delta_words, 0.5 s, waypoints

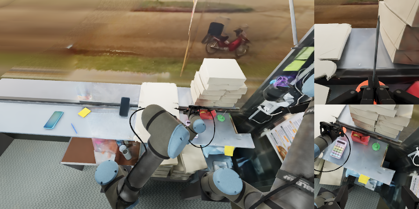R 580 436 325, -10 92 39, 95 -3 30, 87. L 275 855 630, 5 53 85, 100 0 -6, 3. Camera 948, 0 78 62, 100 0 0

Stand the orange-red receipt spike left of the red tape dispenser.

R right 0 tipaway 0 L down 33 tipaway 0 close 3
